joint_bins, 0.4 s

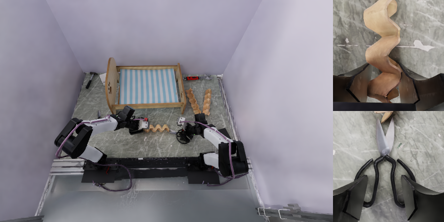R joints 10 69 23 -21 -38 -52, 193 -184 19, 21 67 -71, 95 -31 -2, 58. L joints -32 84 35 -11 29 52, 222 94 22, 12 -65 -75, -99 -2 -14, 42. Camera -193 -20 974, 51 -5 -86, 0 -100 6

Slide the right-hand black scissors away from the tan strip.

120 130 129 122 123 116 171 140 135 137 111 136 138 118
